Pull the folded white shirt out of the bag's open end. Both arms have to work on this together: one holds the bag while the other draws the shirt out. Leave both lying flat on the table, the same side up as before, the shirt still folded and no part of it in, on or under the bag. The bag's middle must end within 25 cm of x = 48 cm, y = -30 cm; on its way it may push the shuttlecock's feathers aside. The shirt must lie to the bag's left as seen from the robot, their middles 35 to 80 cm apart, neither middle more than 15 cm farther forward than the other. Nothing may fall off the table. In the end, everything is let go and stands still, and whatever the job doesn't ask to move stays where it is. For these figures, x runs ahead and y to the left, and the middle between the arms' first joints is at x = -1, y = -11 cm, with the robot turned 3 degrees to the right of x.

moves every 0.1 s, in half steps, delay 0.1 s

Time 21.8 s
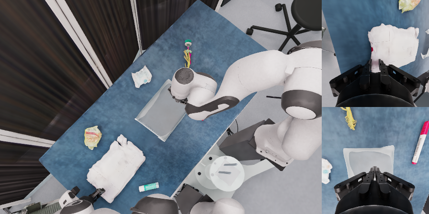C576 R524791333499600500575501434002e600647305 L430798220529591531563458566023e498657205

R500520508
R500520508
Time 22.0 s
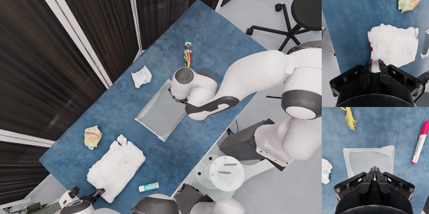C576 R524791333499600500575501434002e600647305 L431797220529591531563458565023e498657205

R500502508 L492484493
R500484508 L487466488
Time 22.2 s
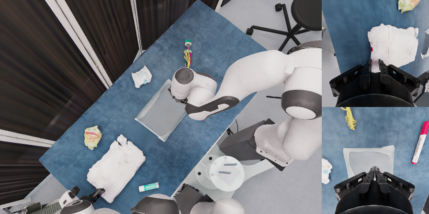C576 R524791333499600500575501434002e600647305 L431797220529591531563458565023e498657205

R500452508 L477434478
R501422506 L470410466
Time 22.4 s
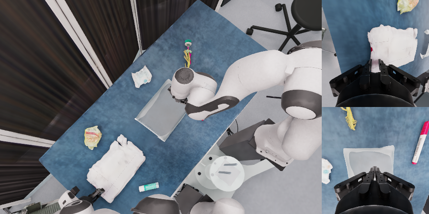C576 R524791333499600500575501434002e600647305 L430795220529591531563458565023e499656205

R503396505497502497540 L462396457498500498540
R504378501498500498540 L459392453496500499540
